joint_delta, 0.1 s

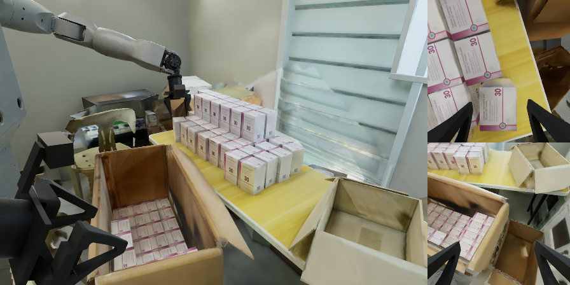R joints 42 -25 -39 132 -20 -37 44, 350 -405 220, 76 37 -53, 44 -90 -1, 89. L joints 62 64 -81 -84 17 11 66, 590 354 123, 0 -38 -93, -100 1 0, 63. Camera 407 -699 457, 28 87 -40, 95 -30 0

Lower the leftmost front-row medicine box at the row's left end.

R500500500500500500500499 L493495497504499501488501
